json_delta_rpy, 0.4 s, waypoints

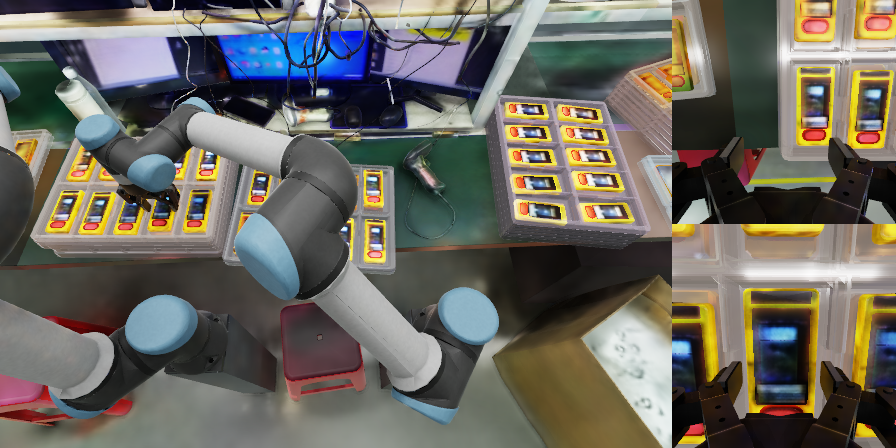R 334 419 114, 0 0 -100, -2 -100 0, 63. L 340 734 256, -1 0 -100, -3 -100 0, 68. Camera -171 -40 925, 48 -1 -88, -3 -100 0

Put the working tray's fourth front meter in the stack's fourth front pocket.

{"right": {"position": {"x": 0.3, "y": -3.8, "z": 30.4}, "grip": 0.80}, "left": {"position": {"x": 0.1, "y": 0.0, "z": 0.0}, "grip": 0.80}}
